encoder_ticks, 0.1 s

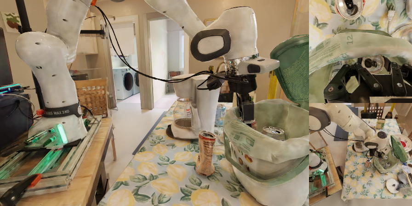R joints 1 30 -18 -112 20 150 -2, 635 -184 174, 17 -2 -98, 44 90 6, 59. Camera 285 -620 384, 11 96 -25, 99 -13 -5
2055,2391,1847,778,2270,3752,2020,59

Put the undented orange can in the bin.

2041,2413,1862,784,2289,3784,2001,58
